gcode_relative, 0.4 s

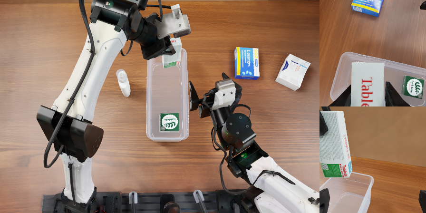R 324 -111 217, 96 25 -10, 25 -97 1, 94. L 405 -6 265, 11 -59 -80, -98 -20 1, 28. Camera 31 27 911, 30 0 -95, -2 -100 0

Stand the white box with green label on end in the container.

T1 G91 G1 X28.9 Y-43.6 Z-26.1 A-2.5 B16.0 C-4.2 S94.3
T2 G91 G1 X26.5 Y10.3 Z-32.4 A-0.3 B-0.2 C-7.0 S23.7
